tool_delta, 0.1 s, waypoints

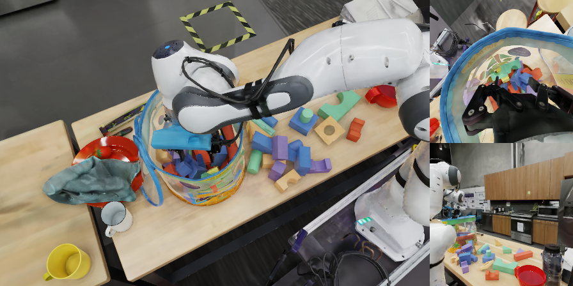R -46 818 362, 15 94 -30, -97 19 13, 80. Camera 1030, 0 89 45, 100 0 0

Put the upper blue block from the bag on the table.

R464482472496477561499
